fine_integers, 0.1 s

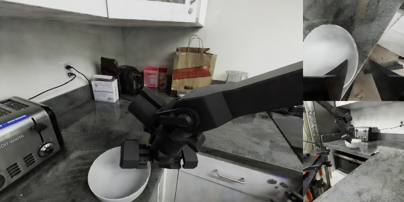R 403 217 80, 43 9 -90, -23 -95 -20, 43. Camera 153 331 407, 83 -36 -43, -40 -92 1
40292,21691,8046,-28955,4116,-6344,4276

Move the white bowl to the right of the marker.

41024,21972,6882,-28947,4119,-6345,4396
